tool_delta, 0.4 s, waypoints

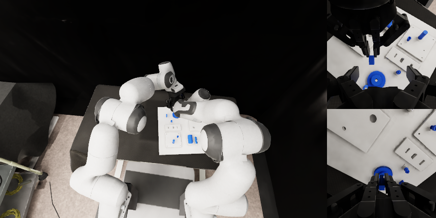R 168 1033 612, -18 96 21, -77 0 -64, 11. L 116 1004 637, 30 86 -41, -77 -3 -63, 85. Camera 1156, 1 85 53, 100 -2 0

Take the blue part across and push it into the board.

R513509503500503501489 L500487514502501502500
